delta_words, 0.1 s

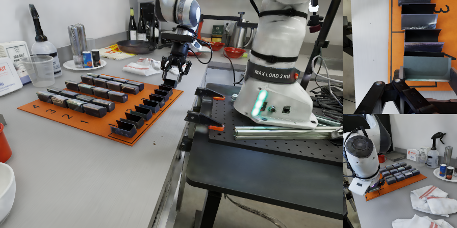R 14 299 821, -24 82 -52, -91 0 42, 64. Camera 350, 3 50 87, 100 -5 0

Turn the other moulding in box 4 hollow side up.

R left 3 down 13 near 3 tipnear 13 ccw 2 tipleft 6 close 11
